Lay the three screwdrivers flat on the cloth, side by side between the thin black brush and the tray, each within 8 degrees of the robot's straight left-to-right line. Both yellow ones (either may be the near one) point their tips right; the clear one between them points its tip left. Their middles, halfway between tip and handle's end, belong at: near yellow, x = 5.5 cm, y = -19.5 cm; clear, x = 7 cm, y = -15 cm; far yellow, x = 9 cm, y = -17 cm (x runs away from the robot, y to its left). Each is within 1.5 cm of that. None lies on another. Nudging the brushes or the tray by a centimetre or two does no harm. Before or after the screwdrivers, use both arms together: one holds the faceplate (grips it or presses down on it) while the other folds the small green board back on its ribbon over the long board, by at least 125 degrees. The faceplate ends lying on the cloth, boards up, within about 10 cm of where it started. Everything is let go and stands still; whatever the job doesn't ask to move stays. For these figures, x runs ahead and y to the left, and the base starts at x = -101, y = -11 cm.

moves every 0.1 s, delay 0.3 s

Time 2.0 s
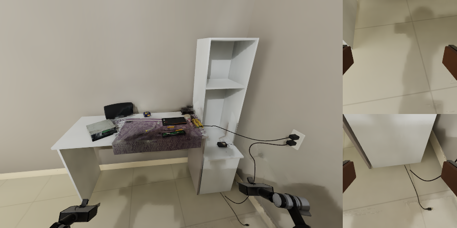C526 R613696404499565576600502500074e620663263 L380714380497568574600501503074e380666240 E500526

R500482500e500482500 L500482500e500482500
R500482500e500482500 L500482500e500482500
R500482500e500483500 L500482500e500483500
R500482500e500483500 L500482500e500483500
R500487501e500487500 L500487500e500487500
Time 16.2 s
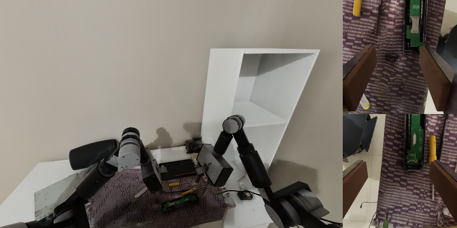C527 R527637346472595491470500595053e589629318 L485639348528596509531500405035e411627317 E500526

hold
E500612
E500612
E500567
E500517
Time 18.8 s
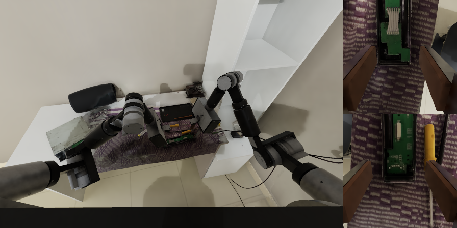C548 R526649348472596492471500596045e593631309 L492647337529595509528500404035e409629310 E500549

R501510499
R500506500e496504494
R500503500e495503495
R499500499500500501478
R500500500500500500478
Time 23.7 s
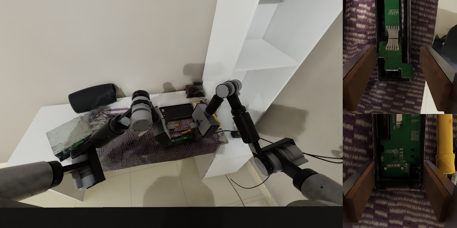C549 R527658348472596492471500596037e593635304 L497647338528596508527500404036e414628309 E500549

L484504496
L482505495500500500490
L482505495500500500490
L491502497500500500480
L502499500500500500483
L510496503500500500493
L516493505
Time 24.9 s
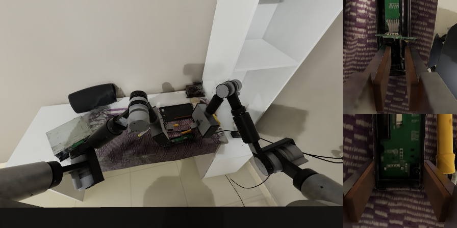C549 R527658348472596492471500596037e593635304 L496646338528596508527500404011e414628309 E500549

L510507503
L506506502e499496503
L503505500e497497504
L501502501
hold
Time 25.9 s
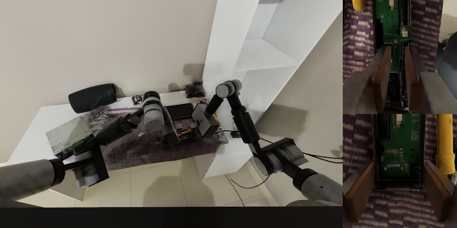C549 R527658348472596492471500596037e593635304 L505649340528596508527500404011e418625311 E500549

R500499500500500500508 L500495500
L495490501500498501500
L490485502499497501500
R500496500 L476485505499493502507
R500494500 L461486508499489504507
R500488500 L450487510498486505510
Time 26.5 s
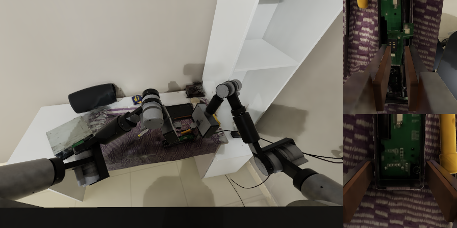C549 R527658348472596492471500596045e593635304 L503647340527596509529500404011e418624311 E500549

R500483500 L446487512498484505508e474496510
R498484503501499497493 L444488512497484505507e472495511
R497487505502499495493 L444488512497484505505
R495490507503499492484 L448488511497485504500
R494494509504499489486 L451489510497486504500
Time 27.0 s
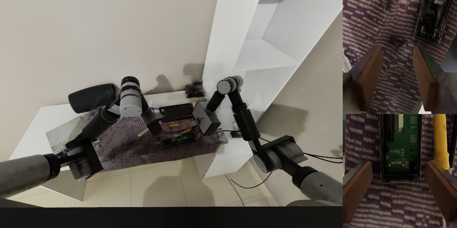C549 R527652348473596492471500596043e592632307 L479639345517598510552500414026e409623315 E500549

R493494513505498484484 L464492507498490503500
R491494516506498481488e469471513 L478495505498494501500e483493506
R492494513506498485493e472477507 L490497502e487493506
R493495509504498488500 L498498501
R496497505502499494500
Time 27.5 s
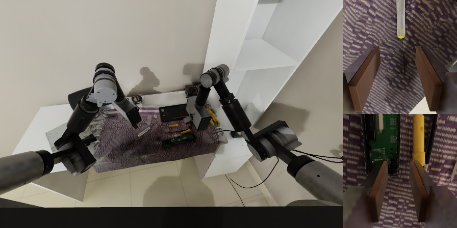C549 R525649353492600497469500595019e585623314 L455634350507599508570500429029e400622318 E500549

R498498501
hold
hold
R505500502
R508501503
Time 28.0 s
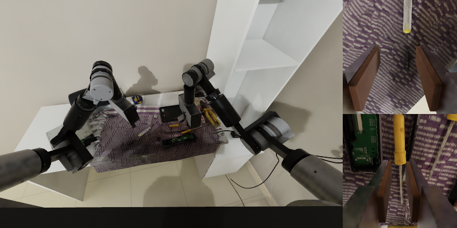C549 R522647357509599504467500594012e577615316 L452633350507600507572500431029e397620319 E500549

R516503507500499500500
R523504510500498500500
R525504511500498500500
R524503510500498500500e512507498
R518502507e506507496
R510502504
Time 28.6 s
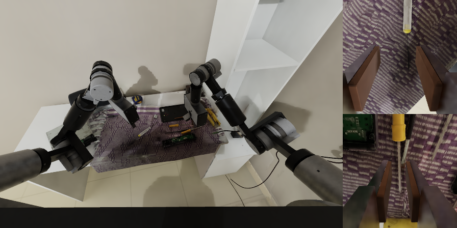C549 R530648360509599504465500594012e582617317 L452633350507600507572500431029e397620319 E500549

R505505502
R501508501
R500514500
R500518500
R501515499e495510491
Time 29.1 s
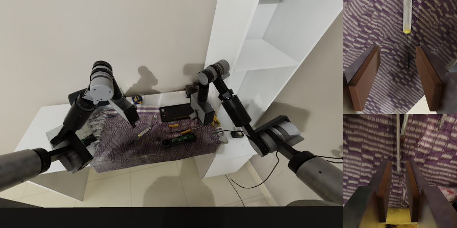C549 R537651363509600504464500593012e586620316 L452633350507600507572500431029e397620319 E500549

R501510499e494509491
R499506499500499500488
R500503500500499500488
hold
hold
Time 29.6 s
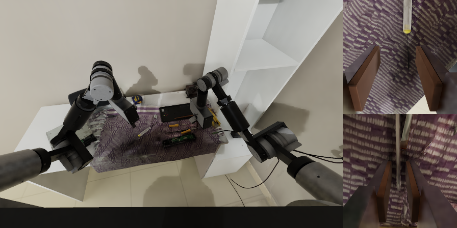C549 R537658363509599504464500593007e585624313 L452633350507600507572500431029e397620319 E500549

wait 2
R500497500
R500495500
R499492500
R499488500
R500487500
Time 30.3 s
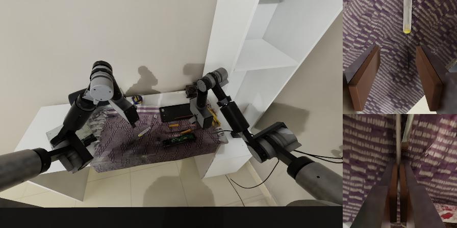C549 R537658363509599504463500593002e585624313 L452633350507600507572500431029e397620319 E500549

R500487501
R499490501e493497500
R499494500e492499498
R499497499
hold
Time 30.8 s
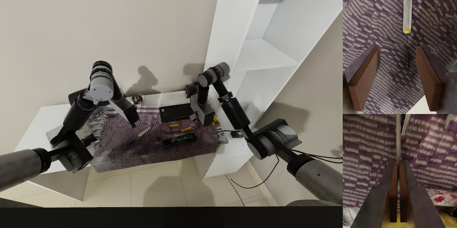C549 R537652363509599504463500593002e584622315 L452633350507600507572500431029e397620319 E500549

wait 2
R499500506500504500499
R499500512500508500499
R498500520500515500499
R497501528500521500499
R497500523500516500499
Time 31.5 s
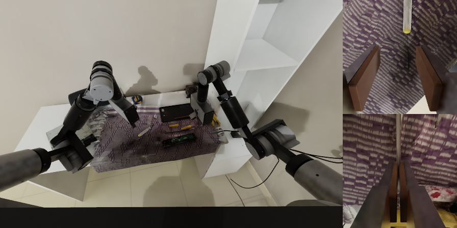C549 R537651364509599504466500594002e582621314 L452633350507600507572500431029e397620319 E500549

R498499514500510500499
R499500507500505500499
hold
hold
hold
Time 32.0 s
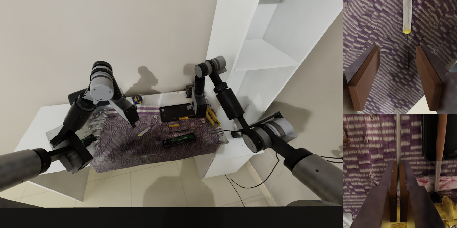C549 R536652376510599501493500600002e578613318 L452633350507600507572500431029e397620319 E500549

R500502500
R500504499
R500509499
R500514499
R500512499
R500509499
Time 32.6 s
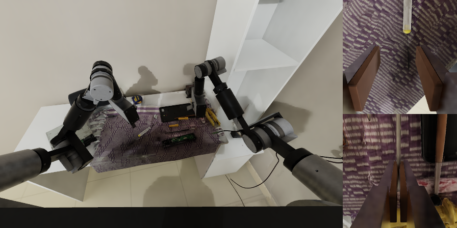C549 R536653376510599501493500600002e578614317 L452633350507600507572500431029e397620319 E500549

R500505499499500500514
R501502500499500500509
hold
Re496502497
Re496502497
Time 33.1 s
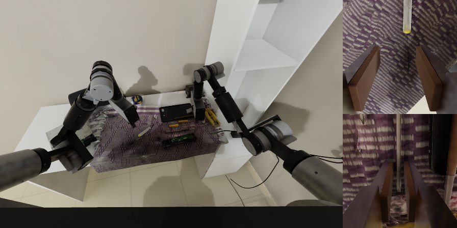C549 R536658375510599500494500600010e578616316 L452633350507600507572500431029e397620319 E500549

hold
hold
hold
hold
hold
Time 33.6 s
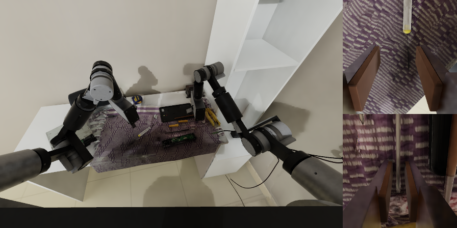C549 R536658375510600500493500600010e577616316 L452633350507600507572500431029e397620319 E500549

hold
R500497500
R500494500
R498488500
R496483499
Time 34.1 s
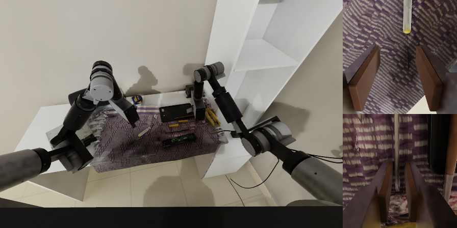C549 R536658376510599500494500600010e577616316 L452633350507600507572500431029e397620319 E500549

R486484497500499502506
R477487494500499504506
R469490492500499506510
R463492490500498507508
R461494489499498506507
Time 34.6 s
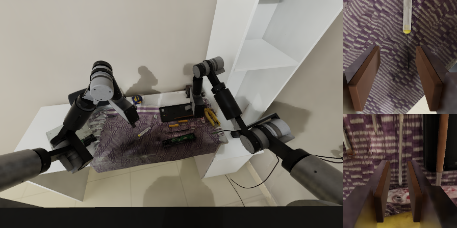C549 R532651374508600500493500600015e574613316 L452633350507600507572500431029e397620319 E500549

R461496489499498506505
R463497490500498506500
R464497490499498506500
R475497492499499504500
R484498495500500503500
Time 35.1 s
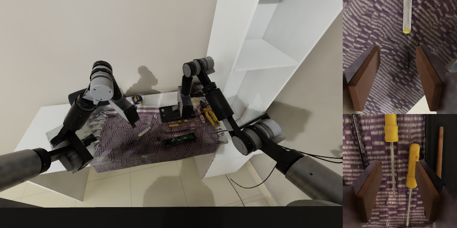C549 R512648369496600500489500599028e565610314 L452633350507600507572500431029e397620319 E500549

R492499498
hold
hold
hold
R500503500
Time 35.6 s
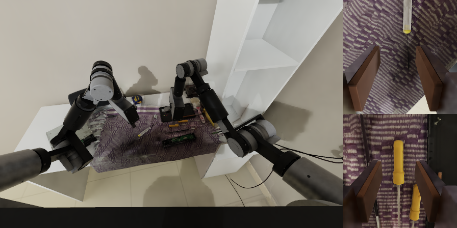C549 R502647366490599499488500599028e560609312 L452633350507600507572500431029e397620319 E500549

R500507500
R500513500
R500517500
R500517499
R500516500
R501511500
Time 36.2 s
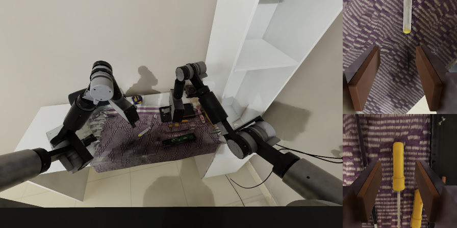C549 R501651366490599499488500599028e561611311 L452633350507600507572500431029e397620319 E500549

R501507499
R500504500500499499479e505499503
R500502500500499499479e505498505
R501500501500500500494
hold
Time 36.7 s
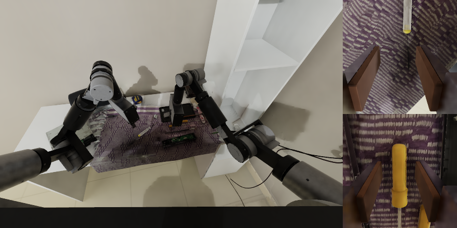C549 R501658366490599499488500599021e561614309 L452633350507600507572500431029e397620319 E500549

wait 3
R501498500
R500495500
R500490500
R501486500
R509488500500502500500
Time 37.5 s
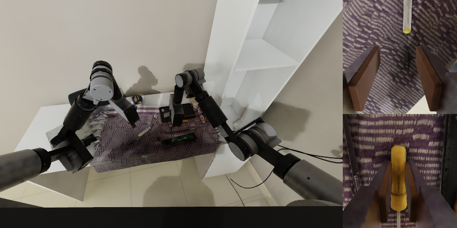C549 R501658366490600499487500599010e562613310 L452633350507600507572500431029e397620319 E500549

R516490499
R524495498500503500500
R531498497500504500500
R532499497500504500500
R530499498500504500500
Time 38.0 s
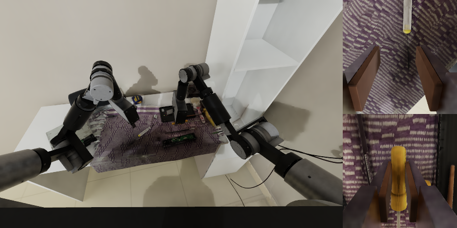C549 R507652366491600499490500599010e565614312 L452633350507600507572500431029e397620319 E500549

R521500499
R513500499500502500500
R506500499e509503502
Re506501502
hold
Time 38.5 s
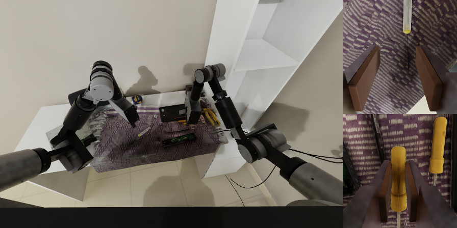C549 R521651364491600499496500600010e574621311 L452633350507600507572500431029e397620319 E500549

hold
hold
R499502500
R499505500
R499510500
R498513500
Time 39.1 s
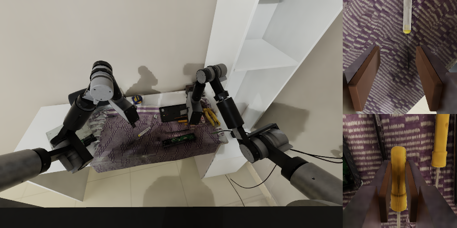C549 R522652364491600499497500600010e576621311 L452633350507600507572500431029e397620319 E500549

R499511500
R500509500
R500505500500500501504
R500502499
hold
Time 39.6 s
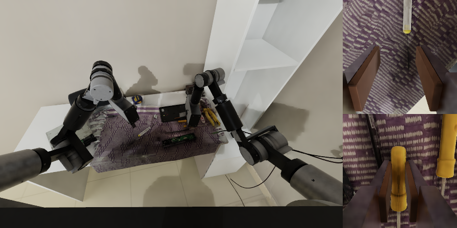C549 R521657364490600499497500600010e576623310 L452633350507600507572500431029e397620319 E500549

hold
hold
hold
R500498500 L503504502497500504500
R500496500 L506509504494500507500
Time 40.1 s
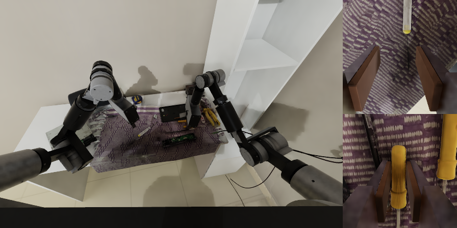C549 R521657365489599500497500600013e576624309 L452633350507600507572500431029e397620319 E500549

R501490499 L512515507487500512500
R501485498 L517522510481500518500
R509482492501501500500 L519522511481500519500e540452517
R516480485501503500500 L519521511481500519500e550442513
R526479476500505500508 L512514509486500515500
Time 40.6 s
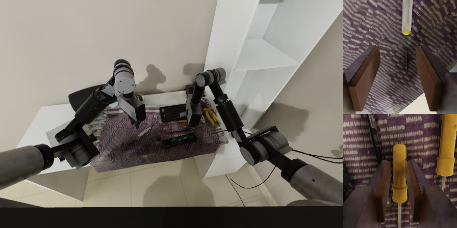C549 R522655364490599499497500600013e577624310 L456640353491599491572500431029e405613322 E500549

R534478468500506500508 L508508505491500510500
R536480467500506500508 L505502502496500504500
R536480467500506500506 L501498500
R538479465500506500500
R537480466500506501500
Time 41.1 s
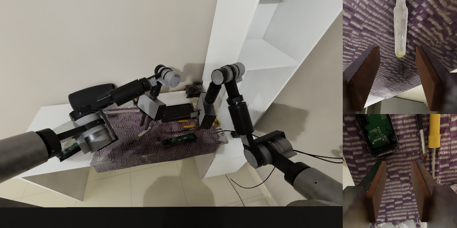C549 R533644353490600500503500600021e581627309 L463649357467588466572500431029e427591326 E500549

R534481469501506501500e518504501
R532482470501505500500e517500504
R523487480500504500500
R514492489
R507496494
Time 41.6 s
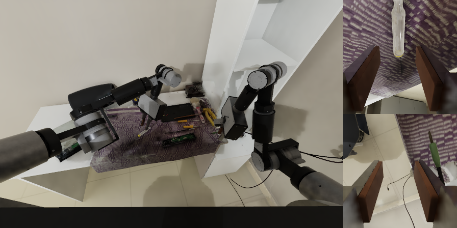C549 R553633334490599501515500599027e590632307 L464648357466588466572501431029e428589326 E500549

hold
hold
hold
L498502498
L496504496
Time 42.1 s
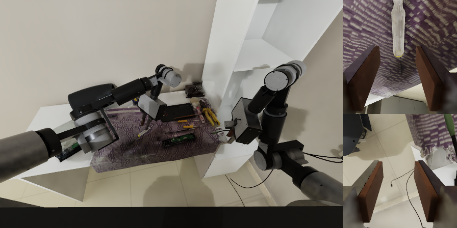C549 R560629328490599502518500598027e592632307 L464648357466588466572501431029e428590326 E500549

L493508493
L490512490500501500500
L492514492
L495515495
L497511498
L499508499
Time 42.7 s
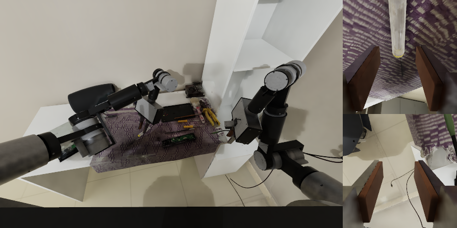C549 R560629328490599502518500598027e592632307 L460652354466588466572501430029e423597325 E500549

L500505500500500500480
L500502500500500500480
L500501500500500500492
hold
hold
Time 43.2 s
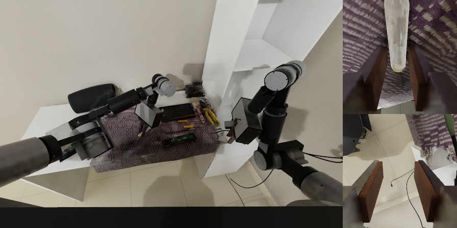C549 R560629328490599502518500598027e592632307 L459657353466588466572500430017e421600325 E500549

hold
L499497500
L500495500
L502490501500498500500
L503486501500495499500
L512487502500484499500
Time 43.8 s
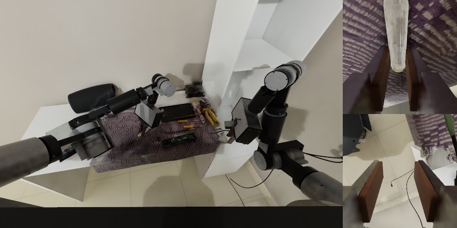C549 R560629328490599502518500598027e592632307 L459657353466588466572501430012e422600325 E500549

L519491504500474499500
L525493505500466498500
L528494505499462498500
L530495506499461498500e493496504
L532496507500461498500e486506503
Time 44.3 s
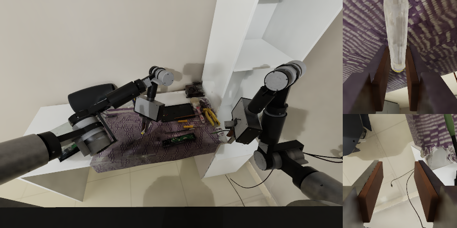C549 R560629328490599502518500598027e592632307 L466651354480588457590499457012e423596326 E500549

L531496508500461499500
L534498507500460498500
L537499508501461497500
L539500508501461497500e490530489
L543501509502460498500e492528488
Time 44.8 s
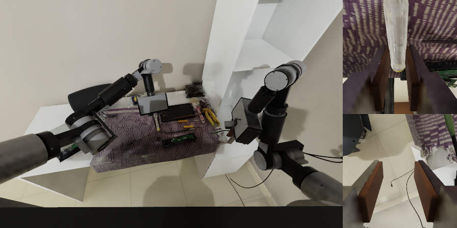C549 R560629328490599502518500598027e592632307 L482649357515588455597497525012e420598326 E500549

L543503510502461499500
L551502510503463498500
L555503510503464498500
L554502510503470498500e521499492
L552501510503475499500e513483506
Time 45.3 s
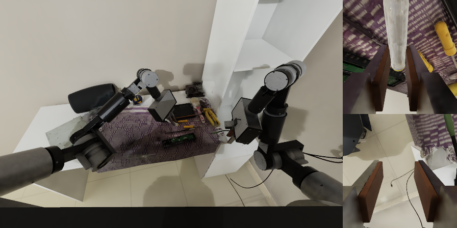C549 R560629328490599502518500598027e592632307 L507649364546588487543490590012e419614318 E500549

L533501508503485501500
L520500504502492501500
L510500503500496500500
L502499501
hold
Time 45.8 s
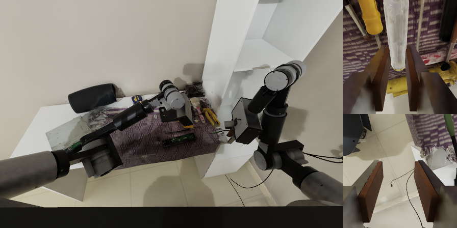C549 R560629328490599502518500598027e592632307 L532650369548587514498485599012e429613315 E500549

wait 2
L500502500
L500505501
L500510501
L500513501
L500512500
L500509500
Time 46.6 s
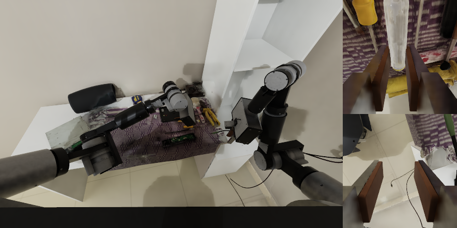C549 R560629328490599502518500598027e592632307 L534651370547587515496485599012e429611316 E500549

L500505500500500500504
L500502500
hold
hold
hold
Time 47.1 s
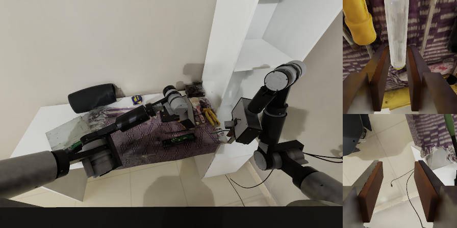C549 R560629328490599502518500598027e592632307 L534656370547587515496485599014e429612315 E500549

hold
L500498500
L500495500
L498488500
L496484499500500501500
L483483495499501505500
L471483491499501508500
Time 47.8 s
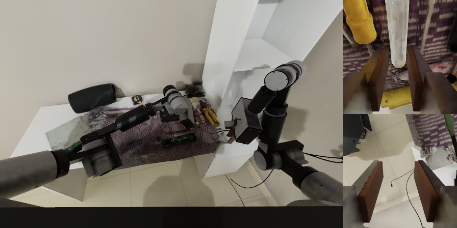C549 R560629328490599502518500598027e592632307 L533655370547587515496485599015e429612315 E500549

L457484487498501512508e495501501
L448485484497502515508e496502500
L449484483497501514508
L447484483497501515506
L447485484497501515500
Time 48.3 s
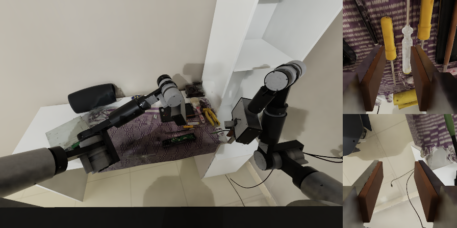C549 R560629328490599502518500598027e592632307 L517647365532594511500488599021e426610318 E500549

L447485484497500514500e499504498
L449485484496500514500e504508494
L454487483496500513500
L467491489498500509500
L479494494499500506500
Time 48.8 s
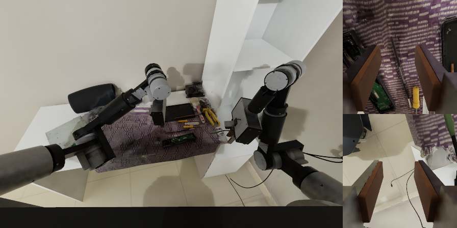C549 R560629328490599502518500598027e592632307 L486639355503600504504496600028e422610319 E500549

L490497497e505504495
Le507505494
hold
hold
hold
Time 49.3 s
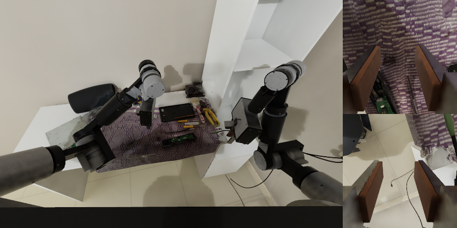C549 R560629328490599502518500598027e592632307 L472635351490599501505500600028e422612319 E500549

hold
hold
hold
hold
hold
